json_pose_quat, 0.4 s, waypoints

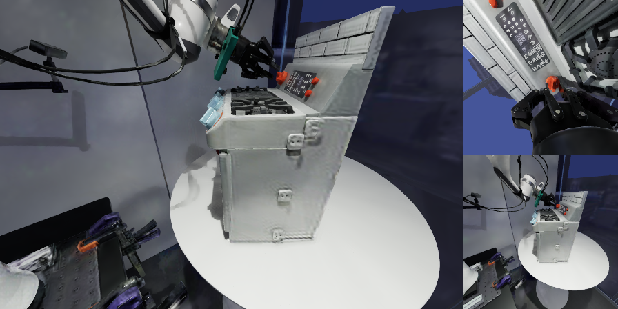R 753 32 423, 68 -54 -49, 3 69 -72, 31. Camera 266 -362 454, 54 69 -48, 78 -62 -2
{"arm": {"position": [0.753, 0.032, 0.423], "rotation": [0.343, -0.132, 0.853, -0.371], "gripper": 0.031}}

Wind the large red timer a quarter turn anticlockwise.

{"arm": {"position": [0.768, 0.026, 0.412], "rotation": [0.342, -0.136, 0.854, -0.368], "gripper": 0.027}}
